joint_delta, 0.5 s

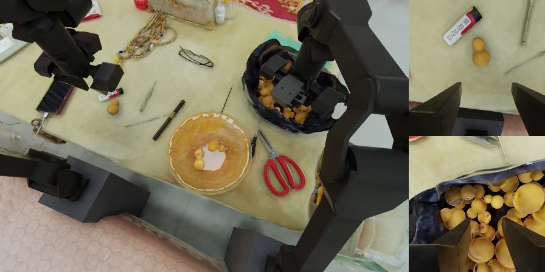R joints 15 124 110 -77 5 -140, 408 -187 92, 0 -8 -100, 42 90 -8, 31. L joints 3 83 67 -75 0 -3, 237 292 128, -1 0 -100, 11 -99 0, 50. Camera 49 -85 568, 35 14 -92, 36 -93 -1

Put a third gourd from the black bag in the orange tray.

R492506473536504495501 L500500500500500500499
